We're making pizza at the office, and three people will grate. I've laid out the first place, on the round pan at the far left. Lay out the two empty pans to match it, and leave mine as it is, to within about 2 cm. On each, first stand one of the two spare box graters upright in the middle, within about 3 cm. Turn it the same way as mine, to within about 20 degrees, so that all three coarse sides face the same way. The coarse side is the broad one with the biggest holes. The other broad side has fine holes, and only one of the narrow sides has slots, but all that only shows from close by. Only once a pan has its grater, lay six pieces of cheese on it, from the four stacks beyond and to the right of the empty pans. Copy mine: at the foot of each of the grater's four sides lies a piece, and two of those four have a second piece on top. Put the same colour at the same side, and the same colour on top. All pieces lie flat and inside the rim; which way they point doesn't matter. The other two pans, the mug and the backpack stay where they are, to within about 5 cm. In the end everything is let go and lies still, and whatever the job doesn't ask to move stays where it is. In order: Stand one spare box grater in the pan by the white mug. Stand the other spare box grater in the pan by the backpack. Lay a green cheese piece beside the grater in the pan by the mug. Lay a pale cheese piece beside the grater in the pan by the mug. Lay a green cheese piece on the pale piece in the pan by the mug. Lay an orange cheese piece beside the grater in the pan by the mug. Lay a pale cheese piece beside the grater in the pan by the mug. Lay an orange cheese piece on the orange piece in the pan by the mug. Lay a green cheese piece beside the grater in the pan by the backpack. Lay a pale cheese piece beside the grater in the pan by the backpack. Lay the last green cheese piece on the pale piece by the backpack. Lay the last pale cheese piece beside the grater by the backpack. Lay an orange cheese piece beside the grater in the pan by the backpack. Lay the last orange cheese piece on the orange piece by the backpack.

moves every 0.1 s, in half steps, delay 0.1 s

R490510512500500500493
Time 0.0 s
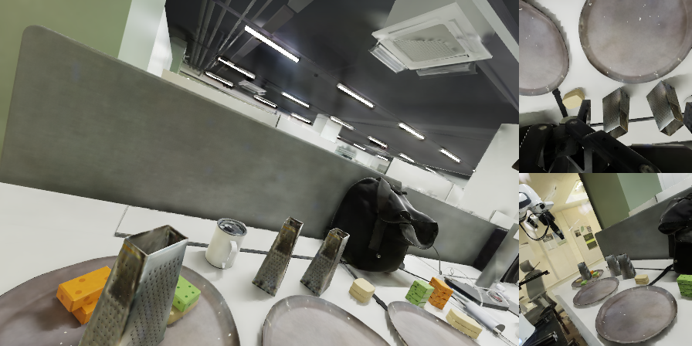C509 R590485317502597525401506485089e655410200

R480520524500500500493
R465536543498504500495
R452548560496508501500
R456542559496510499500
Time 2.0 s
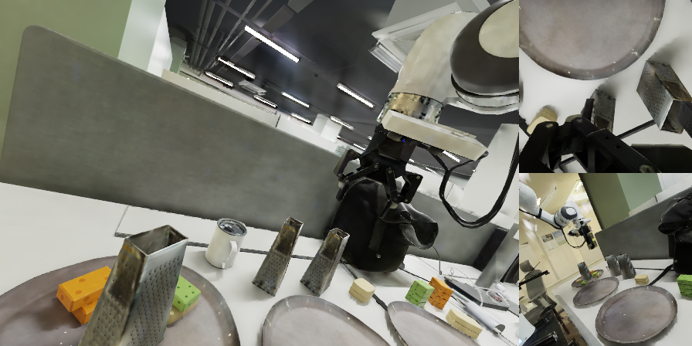C509 R560520355502600508402501518083e632412264

R439554577490522500500
R441554576490522500500
R447550573492518500500
R451546566494516499500
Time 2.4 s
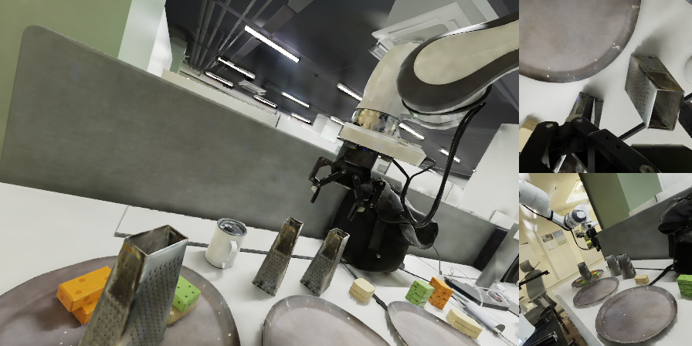C509 R551528364500600504404499527083e627421277

R460538556493514497500
R466528547495512497500
R475518539497508496500
R480512532499506496500
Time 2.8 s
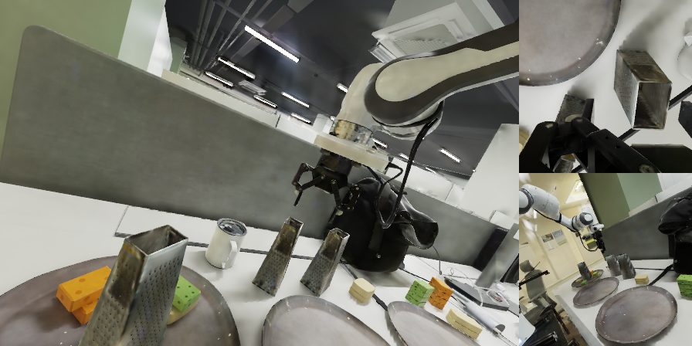C509 R546535371498600501405498533083e623429286

R485510527499504494500
R488508523499504494500
R490508522499504494500
R492508520499504494500
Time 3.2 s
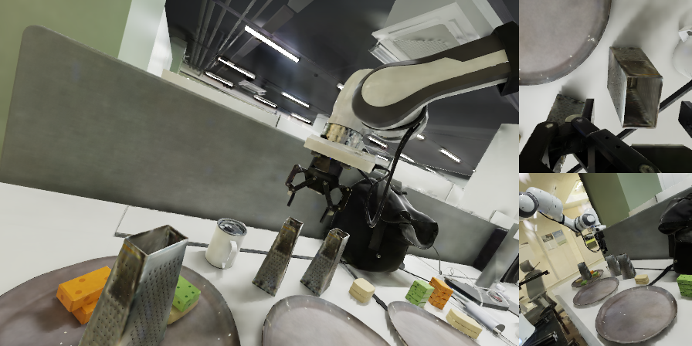C509 R543537374498600500406498534083e621434289

R494508520501504494500
R495506517501502494500
R499502514501502494500
R500498510
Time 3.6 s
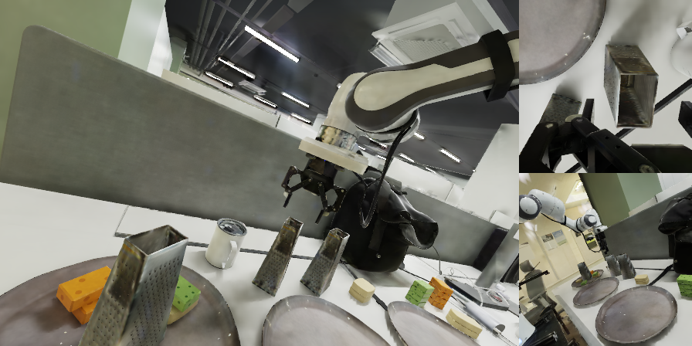C509 R542539376498600500406498534083e619436290

R501496508
R503494507
R505494505
R503494506
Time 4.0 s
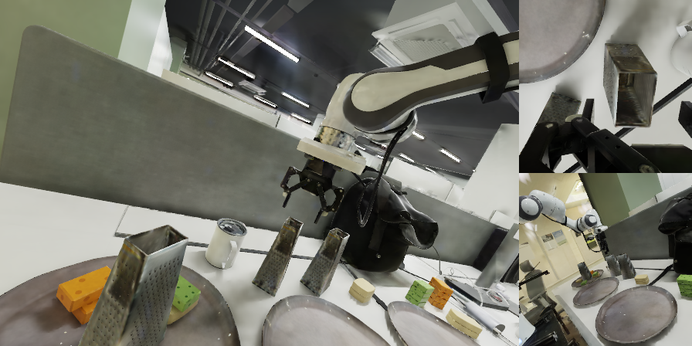C509 R542539377499600500406499534083e619437291

R501498504
hold
hold
hold
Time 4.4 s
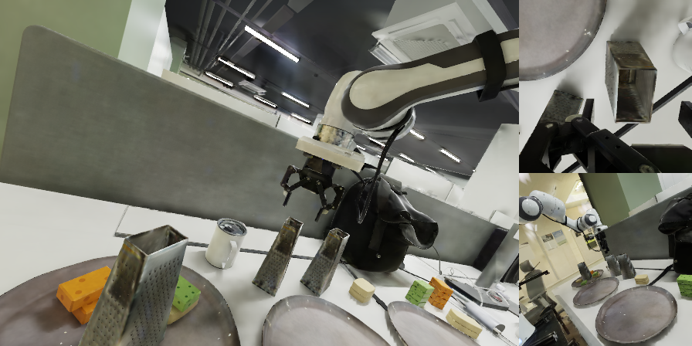C509 R542539377501600500406501535083e618438291

hold
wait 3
R496512501500502502500
R493524503500504502500
R493540503
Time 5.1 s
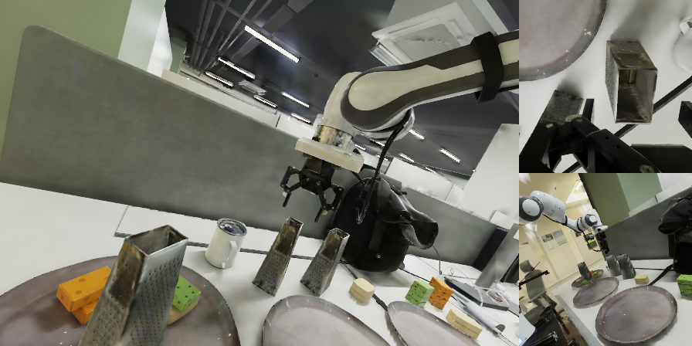C509 R542539377501600500406501535083e618438291

R493550503
R491550508
R490544510
R490530510
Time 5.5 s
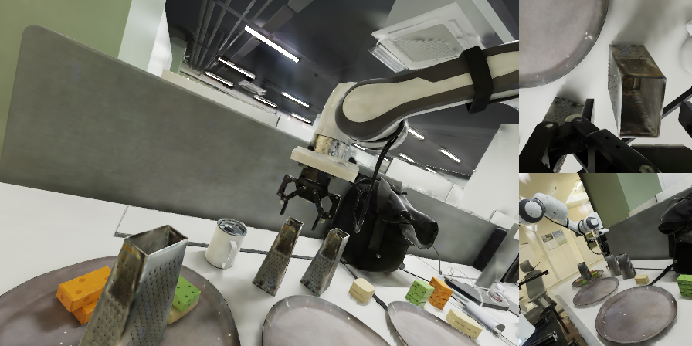C509 R542546376502600498407502536083e617441292

R490522510
R490518510
R492518510
R492520510
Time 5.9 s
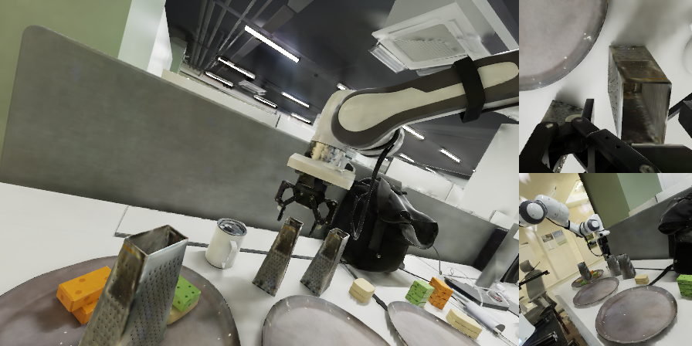C509 R542549377502600498407502536083e616442293

R491524508
R491520508
R491514508
R491508508
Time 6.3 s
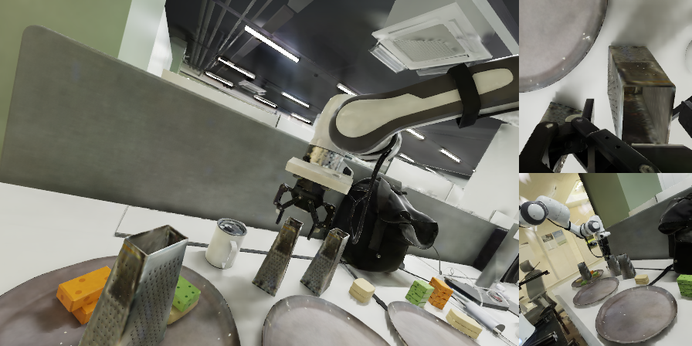C509 R542551377502600498407502536083e616443294

R491504508
R495504505
R498504502
hold
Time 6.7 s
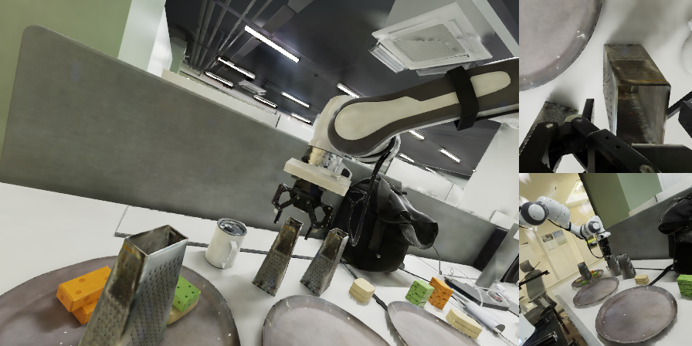C509 R541552378500600500407500537083e616444294

hold
R504500497
R502500498
R502498498
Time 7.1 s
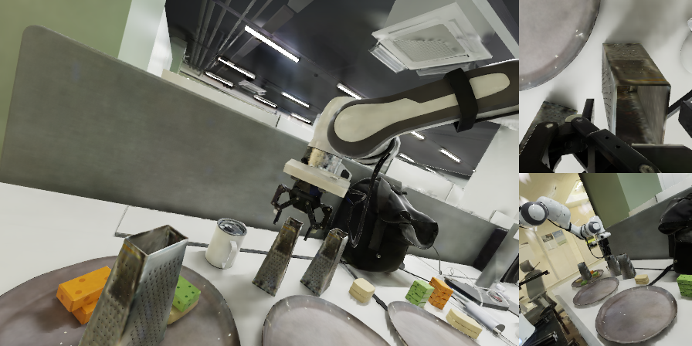C509 R541552378500600500407500537083e616444294

hold
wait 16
R500500500500500500460
R500500500500500500460
R500500500500500500460
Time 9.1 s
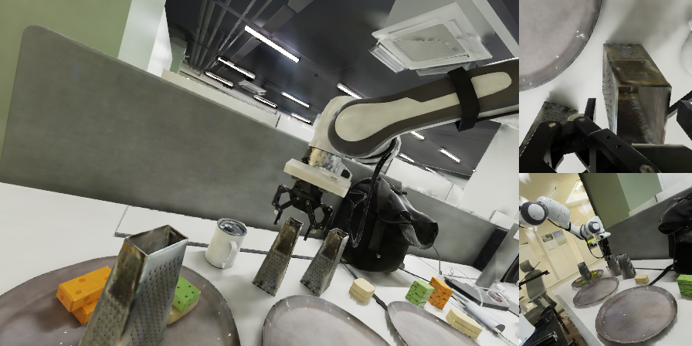C509 R541552378500600500407500536074e616443294

R500500500500500500460
R500502500500500500460
R500502500500500500460
R500488500500500500460
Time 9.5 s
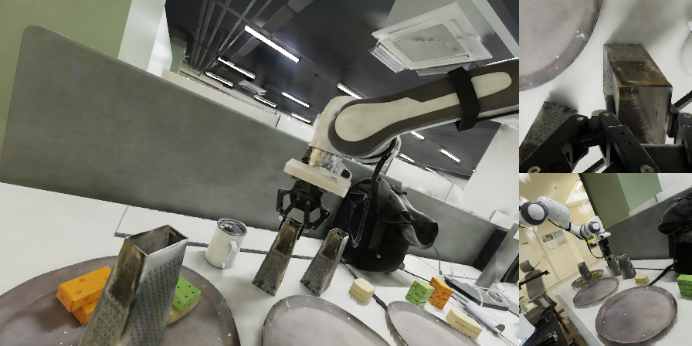C509 R541552378500600500407500537046e616443294

R500476500500500500460
R500446500500500500460
R502418500
R504426497
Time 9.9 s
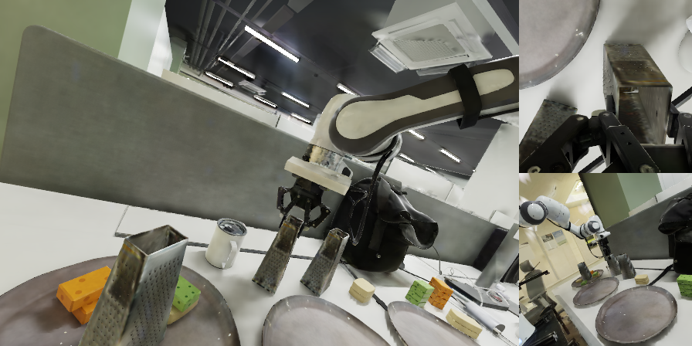C509 R541550378500600501407499536046e616442293

R503446493
R502470489494500499490
R500490488492500500490
R500498488492500500490
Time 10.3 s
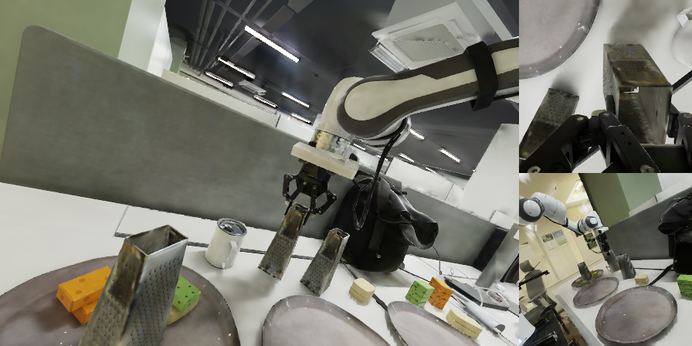C509 R541542379501600503407499536046e617439291

R496498491492500501490
R495496493494500501490
R493496497
R494494501
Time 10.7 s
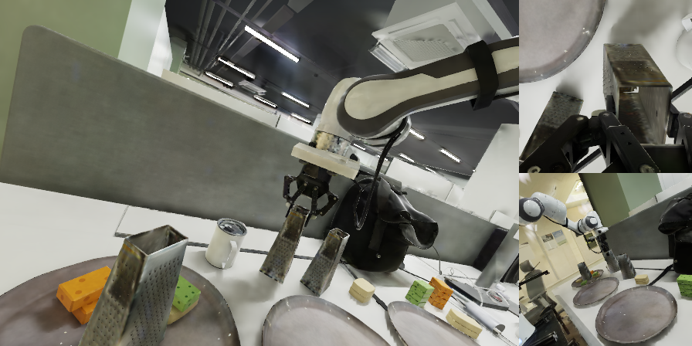C509 R542542377502600501407501537046e617439291

R494496503
R495500505
R497502505
R496506503
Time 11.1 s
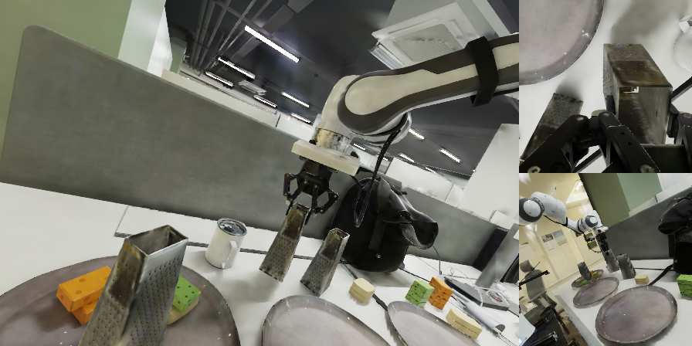C509 R541541377501600500407501537046e617439291

R498506502
R498506502
R498504502
hold
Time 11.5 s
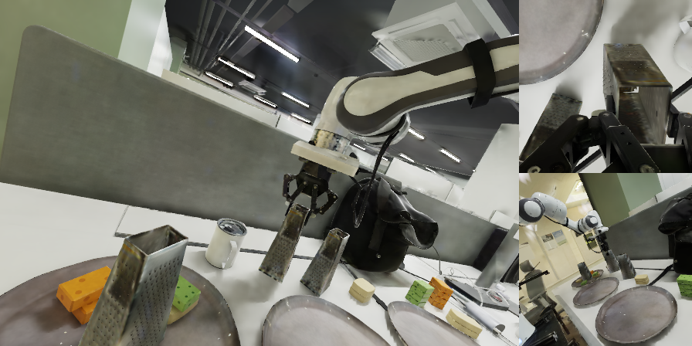C509 R541542378501600500407501537046e617440292

hold
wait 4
R510490486
R518480474
R536470453
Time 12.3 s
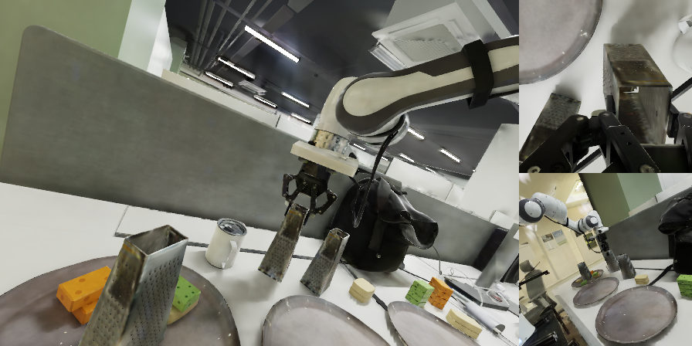C509 R541542378500600500407501536046e617439291

R552460431
R554462433
R561466423504502499490
R568474416
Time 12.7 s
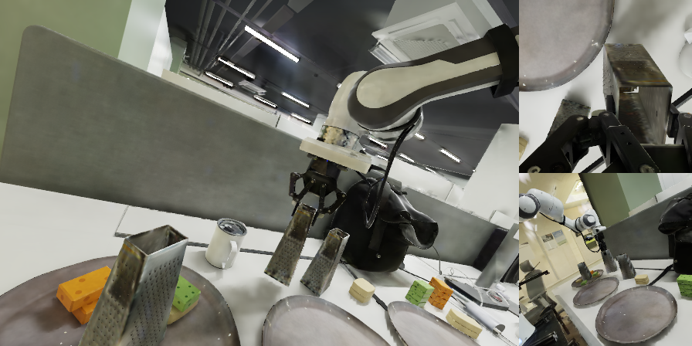C509 R544538372501600498407501536046e620433288

R572480409504504501490
R580488404504504501490
R583492403506504501490
R585494403506504501490
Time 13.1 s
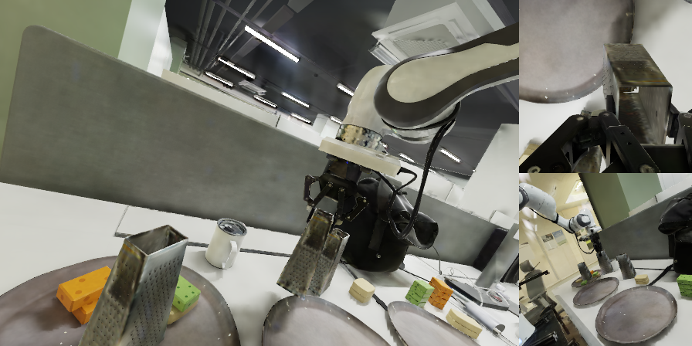C509 R551536361500600497407502538046e625424281

R585500403506502501490
R585504403506502501490
R584506405508502500490
R582512407508504500490
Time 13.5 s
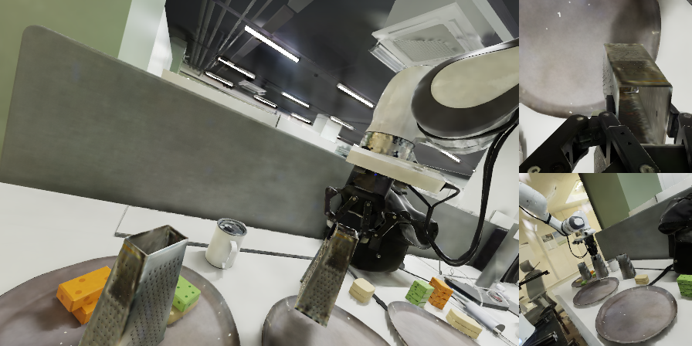C509 R560537349500600497408502538046e629416271

R580516408508504500490
R579520410508504500490
R572526419508502500490
R565528433508502500490
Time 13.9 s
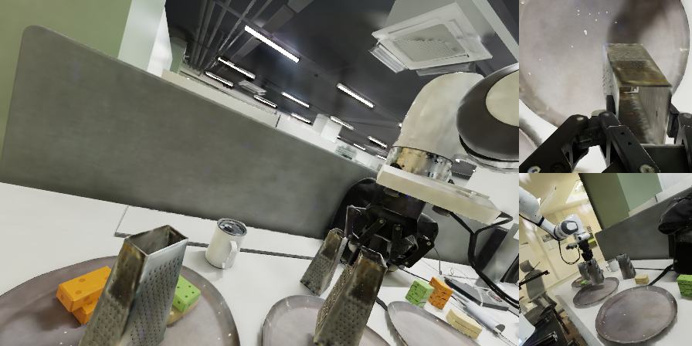C509 R568541339501600497408502539046e632411263

R555526445507502503490
R545522457507502503490
R537514469507502503490
R527512481507502503490
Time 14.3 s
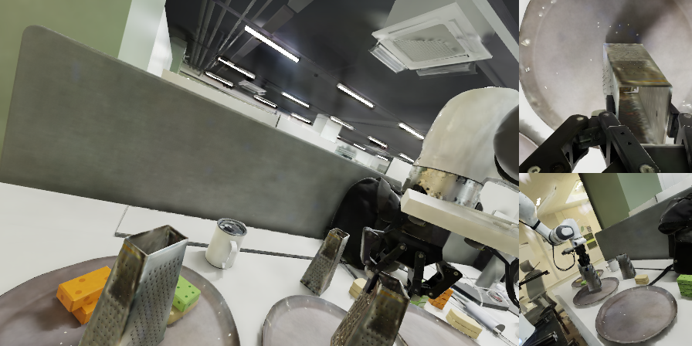C509 R575546330501600497408502540046e634409259

R520512488507500503490
R515512491507500503490
R513514493507500503490
R511516496506500501490
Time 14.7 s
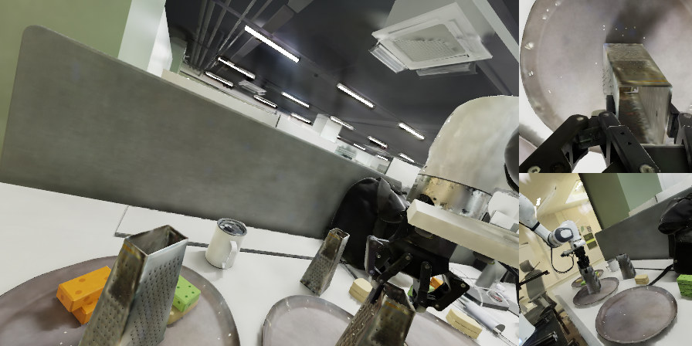C509 R576549328501600497408502540046e634409258

R512520498506500501490
R510518498506500501490
R510514500506500501490
R511510502506500501490
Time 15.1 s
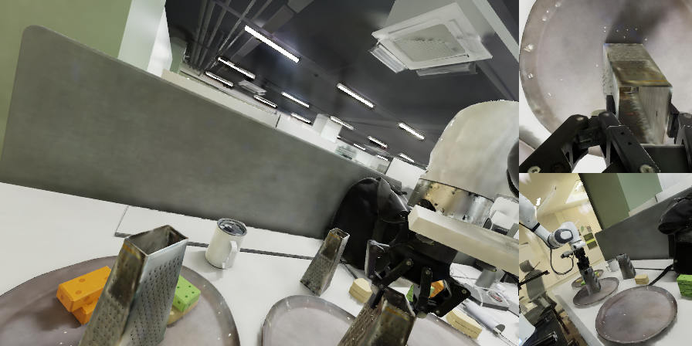C509 R577550327500600497408502540046e634409259

R511508502506500501490
R511506504506500501490
R511506502506500501490
R511504502
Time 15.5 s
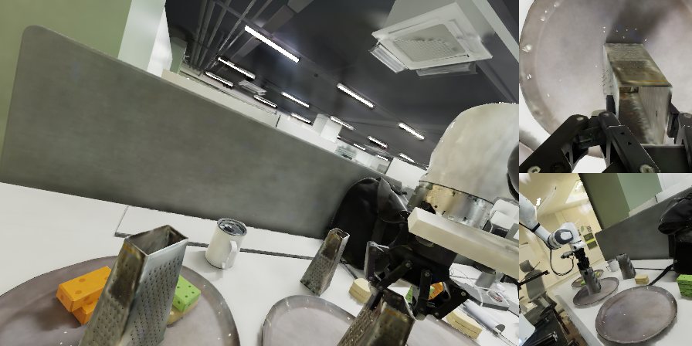C509 R577551327500600498408501540046e634409259

R510504500
R512504500
R512502500
R512502498
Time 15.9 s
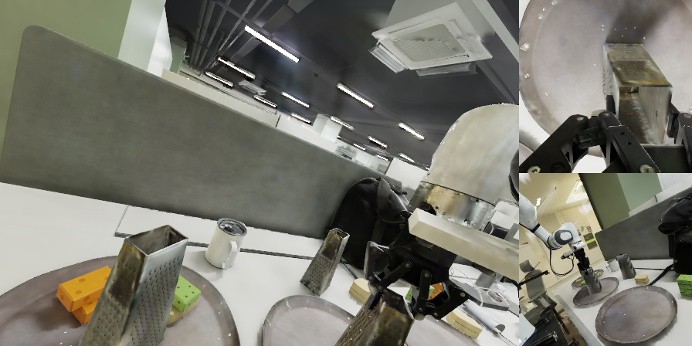C509 R576551328499600499408500540046e634409259

R510502498
R510502498
R508502499
R506502499
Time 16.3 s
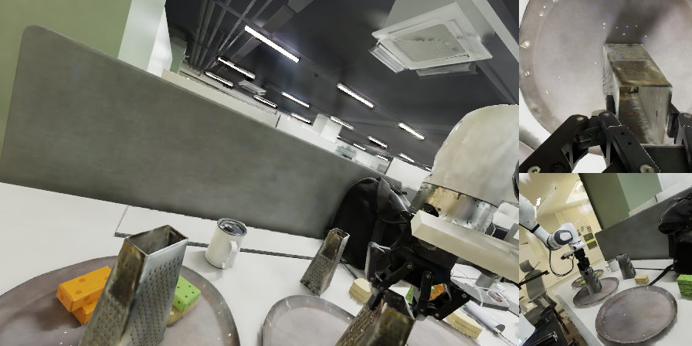C509 R577551328499600500408499539046e634409259

R504502497
R504502497
hold
hold
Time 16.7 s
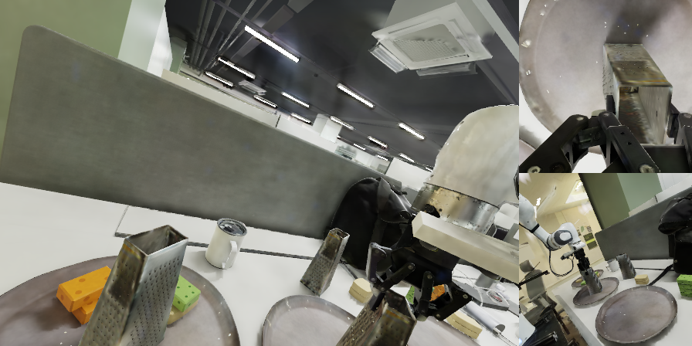C509 R578551328500600500408500540046e634409258

hold
hold
R500500498500502498536
R500500498500500498536
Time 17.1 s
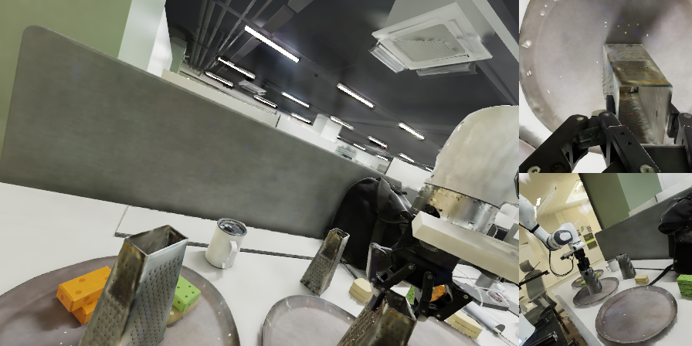C509 R578551328500600500408500540046e634409258

R500500498500500498536
R496496501500500500528
R493474503500500502518
R491454506500500502509
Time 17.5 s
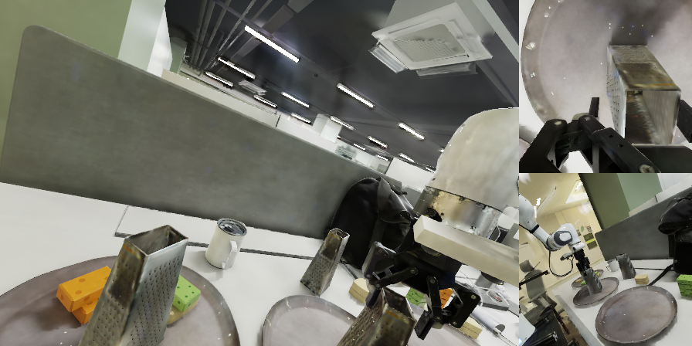C509 R579552327501600500409501541078e634409258

R492418514
R494388522
R494390544498504500500
R495404562496506503500
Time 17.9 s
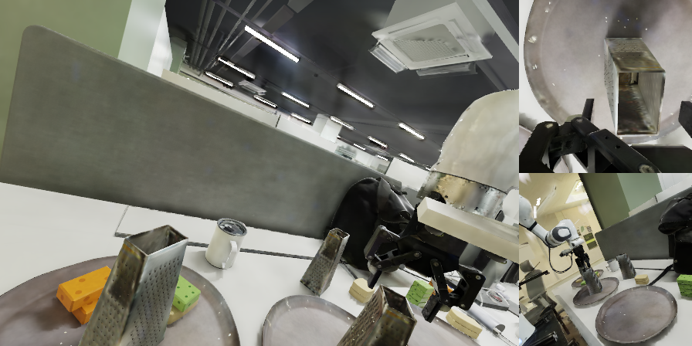C509 R579544330501600502409500542083e635408254

R496426574494508503500
R495454560493506503500
R492476567493506503500
R488494576493506503500
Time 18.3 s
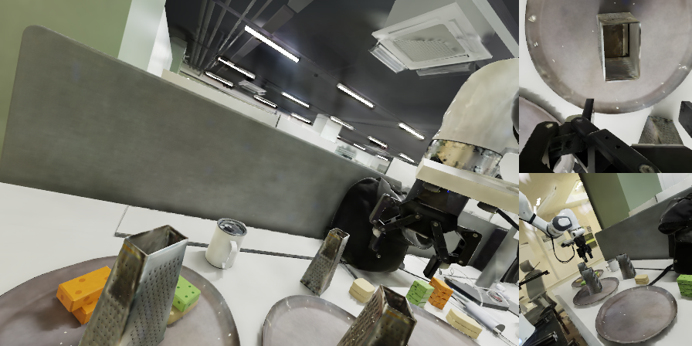C509 R580532339502600504412500547083e637407252

R486504590493506503500
R487508580492504501500
R488512588492506501500
R489514592492508501500
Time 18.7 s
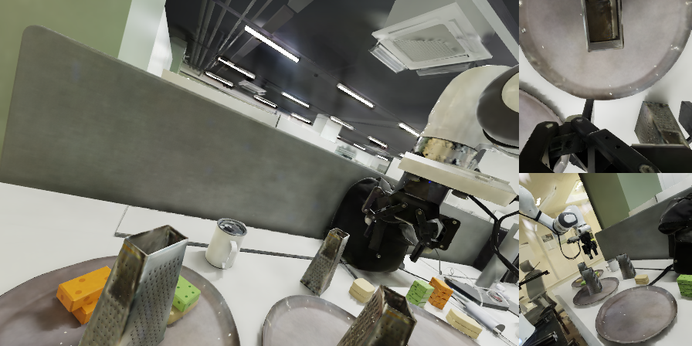C509 R581532350500600503414499550083e636409259

R489514602494510501500
R489512583494508499500
R488516588494508499500
R488516590494510499500
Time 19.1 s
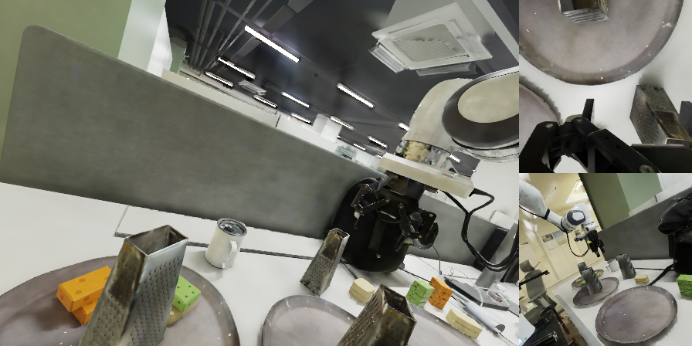C509 R581533362500600502416499554083e635413268

R488518600494512501500
R488516586494508501500
R487518584494508501500
R489518579496508499500
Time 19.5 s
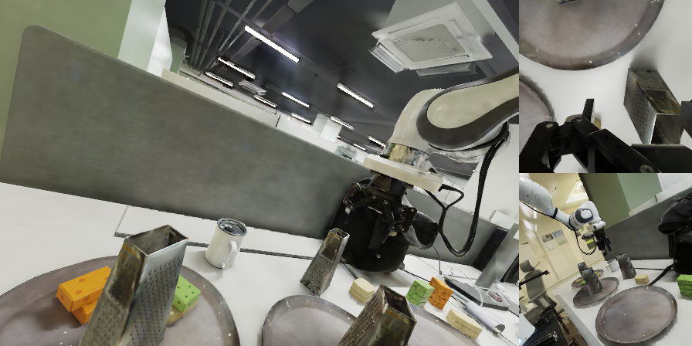C509 R582535374500600502419499559083e634418277

R488516576496508499500
R489514569496506499500
R486514556496504499500
R487514547
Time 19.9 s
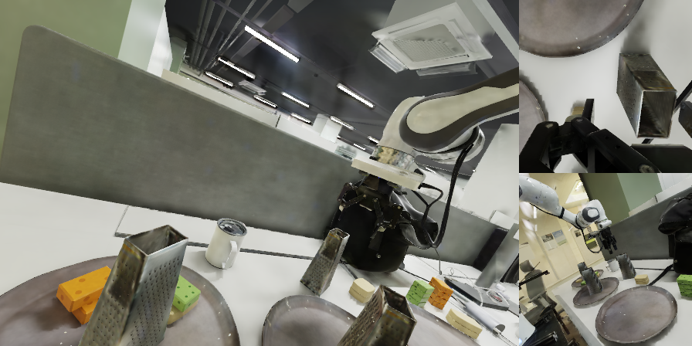C509 R582537383500600502421499562083e633424284

R485512537
R486510533
R487510529
R489510527
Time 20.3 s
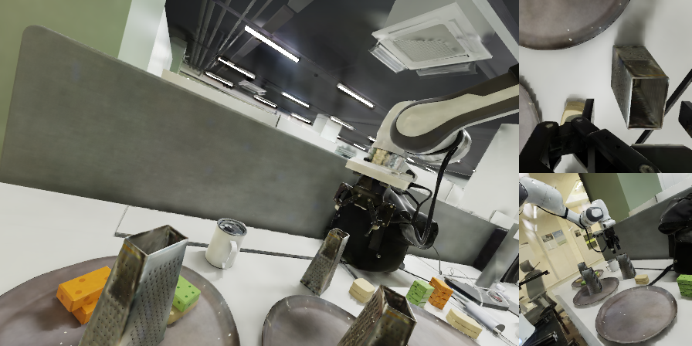C509 R582538388500600502422499563083e632427287

R488510525
R490510524
R489508518
R488506512
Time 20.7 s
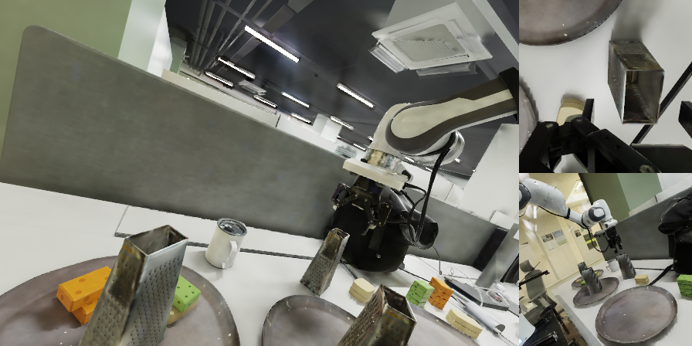C509 R582539391500600502422499563083e632430290

R489504508
R489502504
R491502504
R494502503
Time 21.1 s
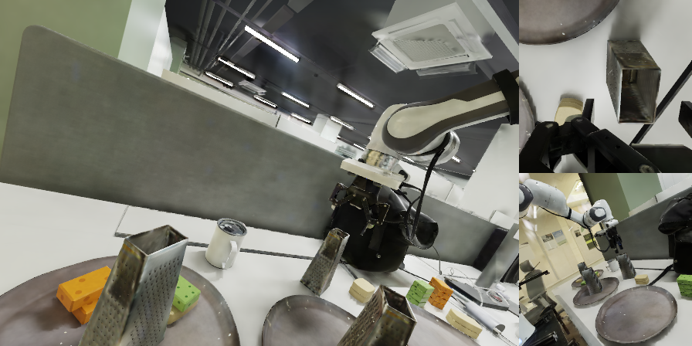C509 R581539392501600501422500563083e631431291

hold
hold
hold
hold
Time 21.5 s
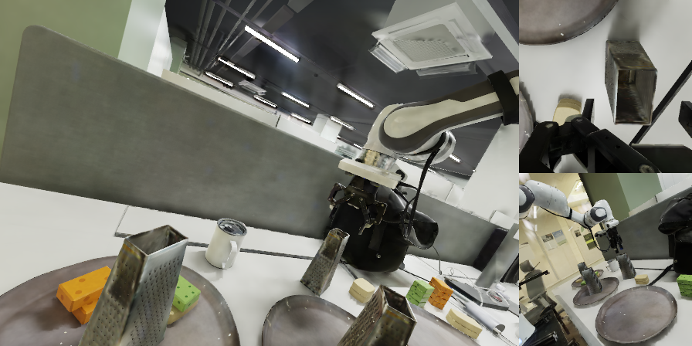C509 R580540393501600500422501563083e630432292

hold
hold
hold
hold
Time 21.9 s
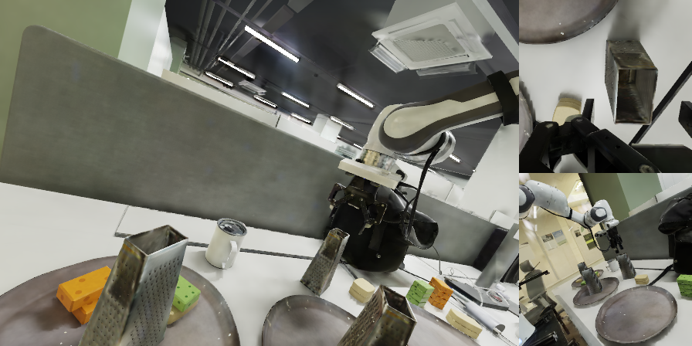C509 R580540393501600500422501562083e630432292

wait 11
R496510501498504502500
R493524503
R493538503
R493550505
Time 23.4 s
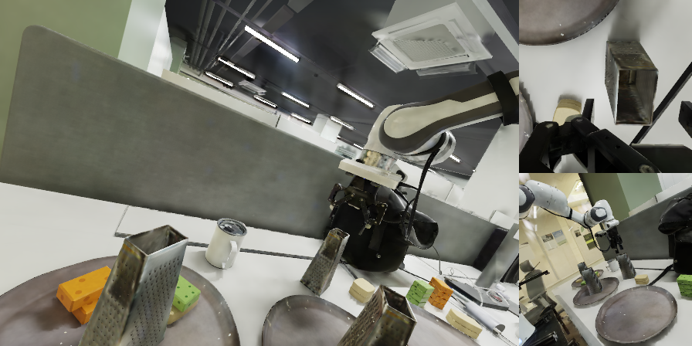C509 R580540392501600500422501563083e630432292

R493554507
R492552512
R491540516504504501500
R491534516504504501500
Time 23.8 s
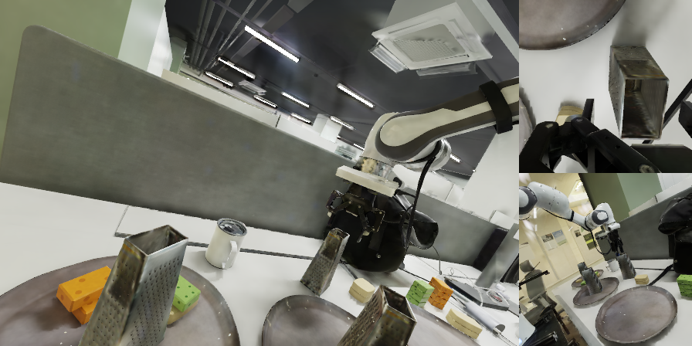C509 R581546391501600497422502563083e630434293

R491530516506504501500
R491532516506504501500
R491534516506504501500
R491536516506504501500
